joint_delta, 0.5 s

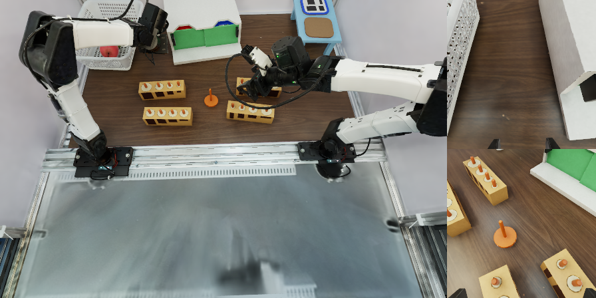R joints 55 64 40 -13 -1 0, 198 -116 171, 45 66 -60, 83 -56 0, 88. L joints -32 106 72 -21 -29 -23, 432 227 107, 68 14 -72, 6 -99 -14, 33. Camera -291 -23 746, 39 -1 -92, -3 -100 0

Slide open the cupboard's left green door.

R500500500500500500501 L407545460688384426499
